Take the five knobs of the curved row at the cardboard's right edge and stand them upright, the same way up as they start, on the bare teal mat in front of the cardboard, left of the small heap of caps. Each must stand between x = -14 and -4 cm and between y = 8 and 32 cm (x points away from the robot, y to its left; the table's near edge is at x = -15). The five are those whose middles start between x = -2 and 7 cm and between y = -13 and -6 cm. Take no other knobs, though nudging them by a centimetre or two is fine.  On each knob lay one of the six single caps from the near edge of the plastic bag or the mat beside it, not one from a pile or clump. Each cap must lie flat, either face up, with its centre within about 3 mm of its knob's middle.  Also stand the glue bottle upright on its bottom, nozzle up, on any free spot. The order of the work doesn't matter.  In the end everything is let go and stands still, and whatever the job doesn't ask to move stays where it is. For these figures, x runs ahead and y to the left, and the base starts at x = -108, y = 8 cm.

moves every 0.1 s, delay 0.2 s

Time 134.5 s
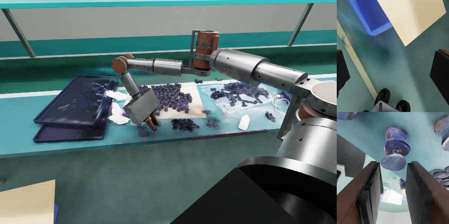C544 R484636371543586473552501585019e529569384 L333658265485597519524485596072e397638230 E465543

R501505500
R500502500
R500502500
R500502500500500500514
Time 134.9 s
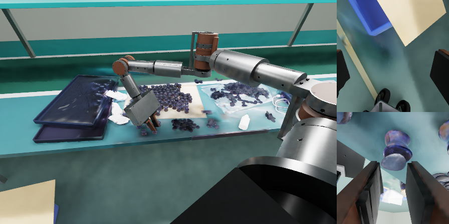C544 R484638371543586473552501585019e529570385 L333658265485597519524485596072e397638230 E465543

R500501500500500500508
hold
hold
hold
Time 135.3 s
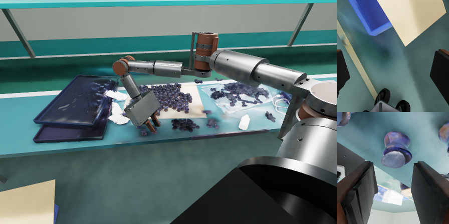C544 R484638371542586473552501585027e529570384 L333658265485597519524485596072e397638230 E465543

hold
hold
R500494500500500500516
R500488500500500500516
R500487500
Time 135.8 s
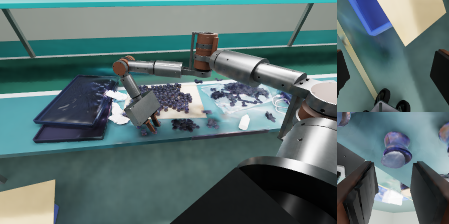C544 R484638371543586473552501585039e529570385 L333658265485597519524485596072e397638230 E465543

R500486500
R499490500
R499496500
hold
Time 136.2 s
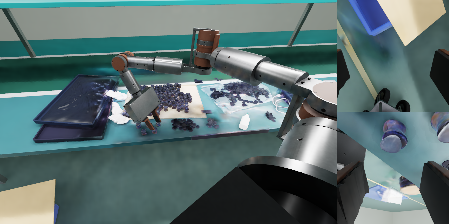C544 R484633371543587474552500585043e529568385 L333658265485597519524485596072e397638230 E465543

hold
hold
R500502500500500500490
R500505501500500500490
R501505501
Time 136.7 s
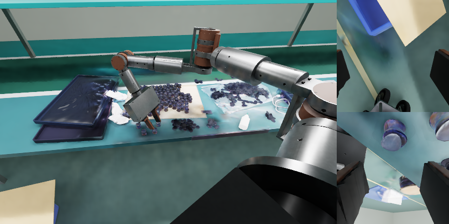C544 R484632371543587474552500585036e529568385 L333658265485597519524485596072e397638230 E465543

R501505500
R500504500
R500504500
R500503500
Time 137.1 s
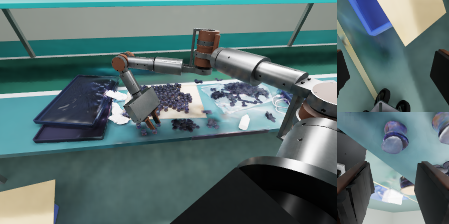C544 R484634371543586473552501585034e529568385 L333658265485597519524485596072e397638230 E465543

R500503501
R500503501
hold
R501502500500500500494
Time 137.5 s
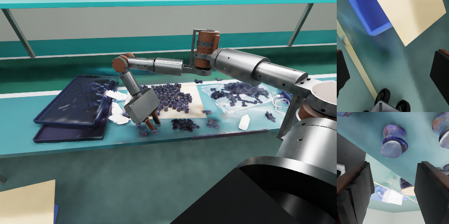C544 R484635372542586473552501585033e529569385 L333658265485597519524485596072e397638230 E465543

R501502500500500500494
R500502500
R500503500
R500503500
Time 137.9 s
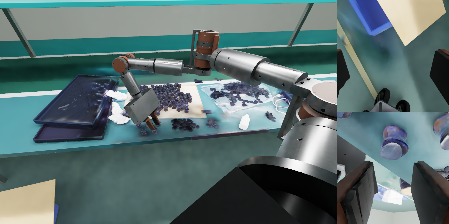C544 R484636371542586473552501585028e529569385 L333658265485597519524485596072e397638230 E465543

R500503500e499496500
R500502500e499496500
R501502500
R500503500
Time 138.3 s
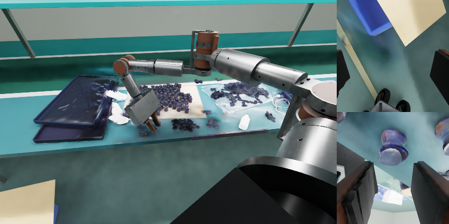C544 R484638372543586473553500585028e529569385 L333658265485597519524485596072e397638230 E465543

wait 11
R500502500
hold
R500500500500500500485
R500500500500500500485
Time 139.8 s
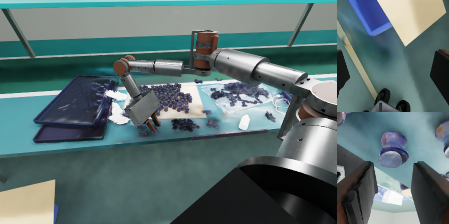C544 R484638371542586473552501585028e529569385 L333658265485597519524485596072e397638230 E465543

R500500500500500500495
hold
hold
hold
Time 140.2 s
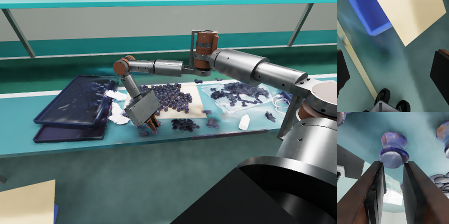C544 R484638371542586473552501585014e529569385 L333658265485597519524485596072e397638230 E465543

hold
R499499501
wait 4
R500500500500500500517
R500500500500500500517
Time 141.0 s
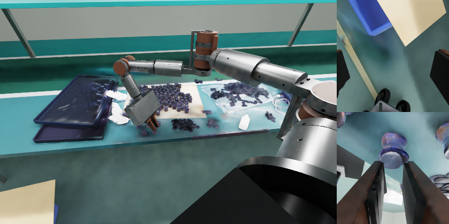C544 R484638372542586473553501585014e529569385 L333658265485597519524485596072e397638230 E465543

hold
hold
hold
hold
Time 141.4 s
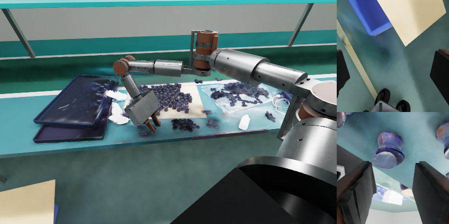C544 R484638372542586473553501585030e529569385 L333658265485597519524485596072e397638230 E465543

R500501500
R500502500
R500503499
R501502499
R501500500500500500483
R500500500500500500483
R499501500500500500494
hold
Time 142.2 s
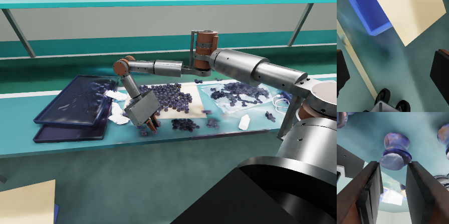C544 R484638371542586473552501585015e529569385 L333658265485597519524485596072e397638230 E465543

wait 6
R500497500
R500495500
R500497500500500500521
R500499500500500500521
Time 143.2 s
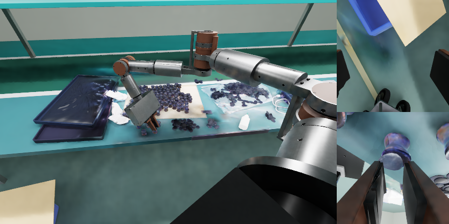C544 R484638372542586473552501585014e529569385 L333658265485597519524485596072e397638230 E465543

R500500500500500500505
hold
hold
hold
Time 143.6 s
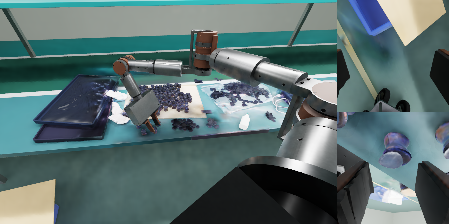C544 R484638371542587473552501585035e529569385 L333658265485597519524485596072e397638230 E465543

R501501500
R501502501
R500502501
R500501501
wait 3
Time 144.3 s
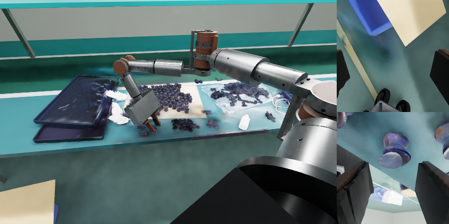C544 R484638372542587473552501585035e529569385 L333658265485597519524485596072e397638230 E465543

hold
R501502500
R501503500
hold
R500501500
R500502500
R500502500500500500478
R500501500500500500478
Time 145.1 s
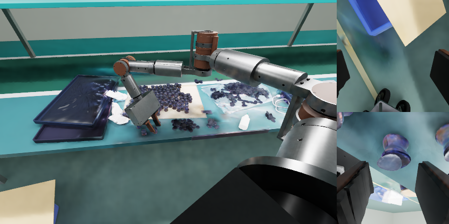C544 R484639372542587473552501585035e529569385 L333658265485597519524485596072e397638230 E465543

R500500500500500500493
R500500500500500500493
R500500500500500500493
hold
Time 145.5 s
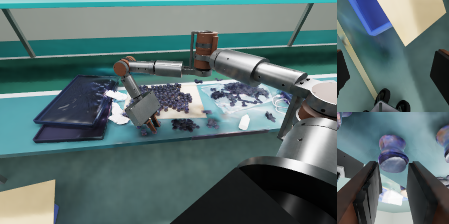C544 R484639372542587473552501585021e529569385 L333658265485597519524485596072e397638230 E465543

hold
hold
hold
R500500500500500500514
R500500500500500500509
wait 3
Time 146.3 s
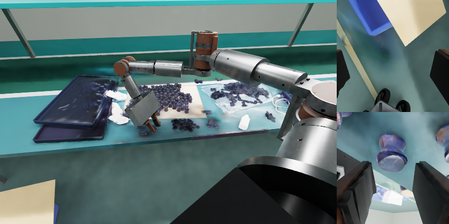C544 R484639372542586473552501585030e529569385 L333658265485597519524485596072e397638230 E465543

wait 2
R500496500
R500492500
R499489500500500500517
R499487500500500500517
R500486500
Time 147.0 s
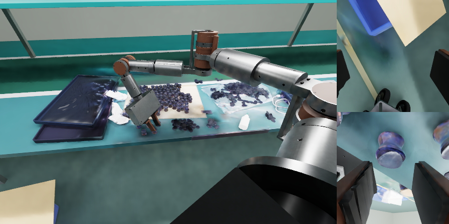C544 R484637372543586474552500585042e529568385 L333658265485597519524485596072e397638230 E465543

R500489500
R499496501
R500499500
hold
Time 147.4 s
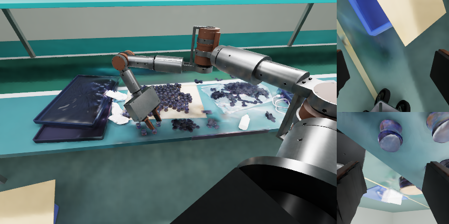C544 R484633372543586474552500585047e529566385 L333658265485597519524485596072e397638230 E465543

hold
R502500504501501500500e502499501
R508499512502504500500e510497506
R518498522503508500500e522494512
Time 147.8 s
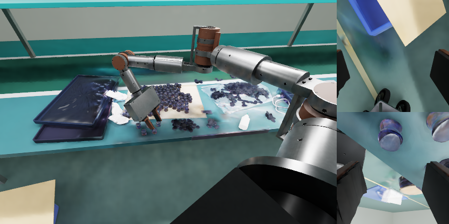C544 R485633373543587474552500585047e532566386 L333658265485597519524485596072e397638230 E465543

R529497533504512500500e535491517
R538496540504515500500e545488519
R549494544505518501500e557486520
R558494544506520500500e566485518
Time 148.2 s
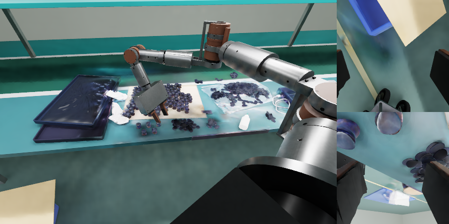C544 R496631385538588471566496575047e545562392 L333658265485597519524485596072e397638230 E465543

R566494542505522500500e572484512
R573494536504525501500e580484506
R580495529504527501500e587485498
R583496519502527501500e588488489
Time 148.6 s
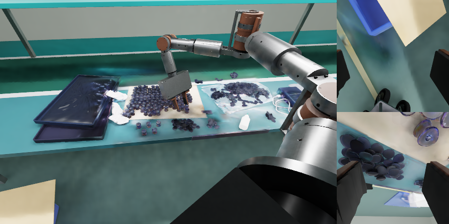C544 R523629403527591468587492549047e574556396 L333658265485597519524485596072e397638230 E465543

R580498508501528501500e585491480
R579501498500529502500e584493471
R572503489498527503500e577497465
R567505481497527503500e572501458
